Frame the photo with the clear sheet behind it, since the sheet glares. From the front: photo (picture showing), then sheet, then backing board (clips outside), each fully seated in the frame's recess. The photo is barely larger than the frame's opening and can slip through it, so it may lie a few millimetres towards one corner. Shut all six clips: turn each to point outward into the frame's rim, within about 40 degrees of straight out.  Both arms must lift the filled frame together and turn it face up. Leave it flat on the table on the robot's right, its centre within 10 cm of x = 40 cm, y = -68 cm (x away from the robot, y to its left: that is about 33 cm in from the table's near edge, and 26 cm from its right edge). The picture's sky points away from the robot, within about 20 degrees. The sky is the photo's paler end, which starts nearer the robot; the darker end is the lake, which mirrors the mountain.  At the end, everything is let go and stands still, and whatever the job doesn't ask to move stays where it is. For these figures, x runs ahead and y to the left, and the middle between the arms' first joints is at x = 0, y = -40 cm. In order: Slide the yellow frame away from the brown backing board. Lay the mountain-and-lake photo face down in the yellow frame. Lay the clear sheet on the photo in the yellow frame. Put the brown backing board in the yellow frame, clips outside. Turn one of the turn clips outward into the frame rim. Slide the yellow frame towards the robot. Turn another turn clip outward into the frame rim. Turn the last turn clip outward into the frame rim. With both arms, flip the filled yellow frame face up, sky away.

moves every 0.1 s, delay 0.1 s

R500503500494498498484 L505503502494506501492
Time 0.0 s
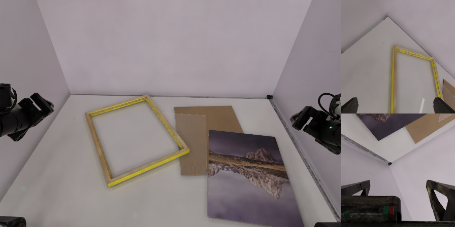C541 R613607365502560580413462531091 L404608376491555583575449542092

R501507499488496495484 L510506503488512502492
R501513499484494493472 L523510508484517503486
R502513499483493492482 L532509513483520503491
R503515497485493492472 L538511515485520503486
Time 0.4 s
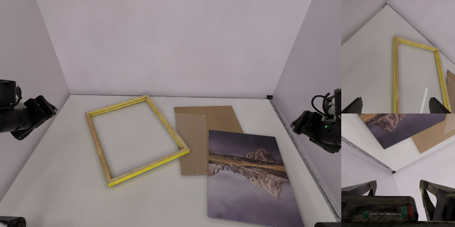C541 R613613365502571570411469534064 L407613377498565576579455541079

R504516496487493493483 L543512514487519503492
R505515497489493494489 L541508513490517503494
R505516499490493495482 L540507515491515503492
R504519500490493495482 L539507516492514502492
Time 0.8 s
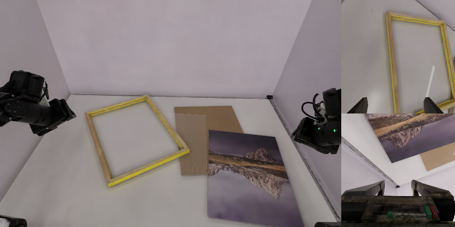C541 R614621364503581558408480532039 L420621381508578562587463534067

R503522499490493496489 L540508518492513502495
R503517499492494497500 L530503513495510501500
R503522497491494497484 L530503514495509501492
R504526497490494497484 L531504514495510501492
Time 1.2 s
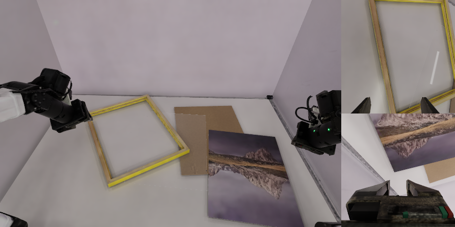C541 R615627365502587550405486529022 L432628385514584552591468527060

R503533496488493497490 L538506518494511501495
R503526498491494498500 L532505514495510500500
R503524500492494498492 L531506513494510500495
R504523501493494498492 L532505513494510500495
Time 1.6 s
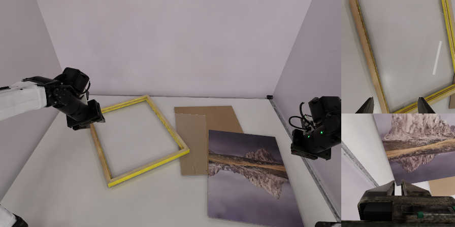C541 R615636363502592539404491526006 L442633389517588544593471522054

R504529502491493498500 L539507518493512500500
R503525500492494499500 L533507513494510501500
R503524501492494499500 L532509510493511501500
R503523501493494499500 L532508510492512501500
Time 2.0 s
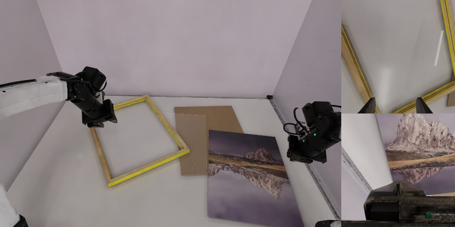C541 R616645363501596529402495522000 L452638394520592535595473516050

R504527501491493499500 L537508514491513500500
R503523500493494500500 L531507510492511500500
R503521500492494500500 L526509504490512501500
R502518500493494500500 L521505501490511501500
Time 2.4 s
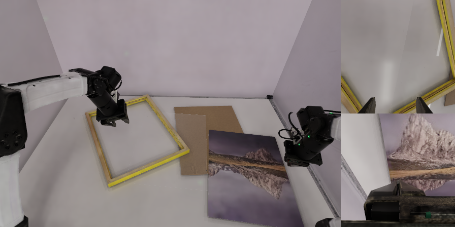C541 R617653363501598520402497517000 L462643399522594526596475510050

R502518500492494500500 L522502504491512500500
R502516501493495500500 L521504501491511500500
R502509502496496500500 L516504496491510501500
R502506504497496501500 L512501495491509501500
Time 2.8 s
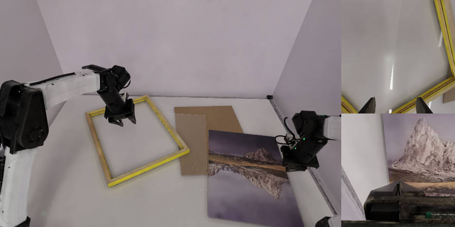C541 R617660361500599511401499513000 L468646402523596517597476504050

R502504505497496501500 L509498495492509500500
R502505505495496501500 L507497495492509500500
R502504506495495501500 L506499494491510500500
R502503506496495501500 L506500494491510501500
